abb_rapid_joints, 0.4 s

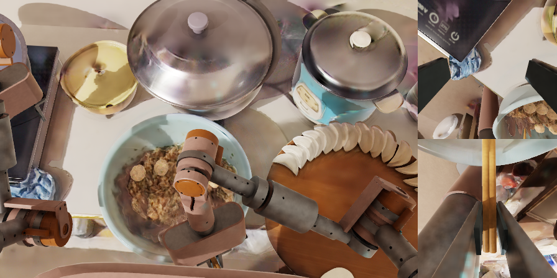R joints 143 -106 -152 -80 58 126 55, 182 -14 173, -26 -15 -95, 47 -88 1, 12. L joints -115 -100 89 -107 13 134 -37, 439 422 214, -3 0 -100, 67 -74 -2, 78. Camera 60 -11 1066, 40 3 -91, 7 -100 0
T_ROB_R: MoveAbsJ [142.5,-106.2,-152.2,-79.9,58.2,125.7,55.4], vmax, fine, tool0;
T_ROB_R: g_MoveTo 12.1;
T_ROB_L: MoveAbsJ [-115.5,-99.8,89.2,-106.9,13.0,133.7,-36.8], vmax, fine, tool0;
T_ROB_L: g_MoveTo 78.0;

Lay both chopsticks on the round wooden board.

T_ROB_R: MoveAbsJ [142.4,-103.3,-147.6,-101.6,52.1,131.5,66.8], vmax, fine, tool0;
T_ROB_R: g_MoveTo 0.0;
